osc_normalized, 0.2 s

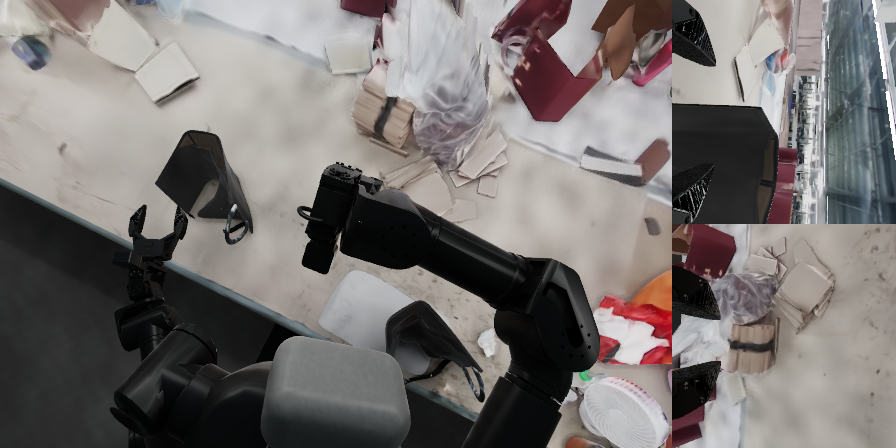R 468 112 463, 59 5 -80, -7 100 1, 43. L 292 620 179, 91 41 0, 41 -91 4, 92. Camera 159 17 1117, 29 13 -95, 43 -91 0

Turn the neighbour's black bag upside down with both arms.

[0.010, -0.018, 0.000, 0.003, -0.003, -0.015, 0.11, 0.006, -0.006, 0.011, 0.002, 0.002, -0.005, -1.00]
